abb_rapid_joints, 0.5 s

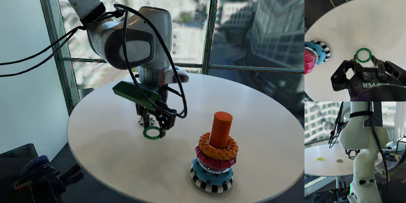R joints 3 16 -9 -136 6 152 -18, 505 -52 51, -1 0 -100, -16 99 0, 62. Camera 191 -426 417, 56 68 -47, 77 -63 0
MoveAbsJ [3.4,16.1,-8.7,-136.0,6.2,151.8,-18.5], vmax, fine, tool0;
g_MoveTo 62.1;

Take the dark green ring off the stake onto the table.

MoveAbsJ [3.2,20.4,-8.1,-134.7,7.6,154.8,-19.1], vmax, fine, tool0;
g_MoveTo 22.0;
